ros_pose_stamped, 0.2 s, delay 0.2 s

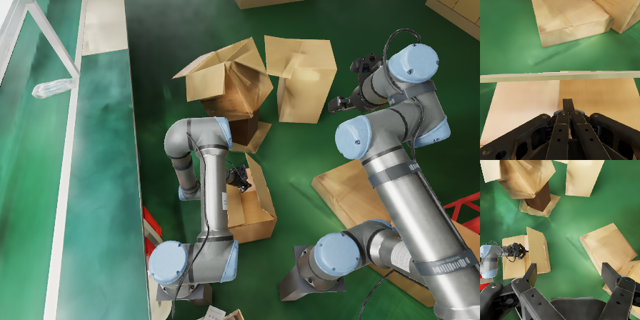R 375 -312 1162, 47 -1 -88, 0 -100 1, 88. L 507 -38 455, 10 -63 -77, -99 -16 1, 1. Camera -176 49 1725, 56 -3 -83, -5 -100 0
right_pose: {position: {x: 0.3752, y: -0.3118, z: 1.1616}, orientation: {x: 0.970, y: 0.002, z: 0.243, w: 0.005}}
right_gripper: {position: 0.0876}
left_pose: {position: {x: 0.5074, y: -0.0381, z: 0.4549}, orientation: {x: 0.718, y: -0.607, z: 0.258, w: 0.223}}
left_gripper: {position: 0.0008}

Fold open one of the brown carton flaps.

left_pose: {position: {x: 0.5092, y: -0.0444, z: 0.4682}, orientation: {x: 0.717, y: -0.608, z: 0.259, w: 0.222}}
left_gripper: {position: 0.0002}
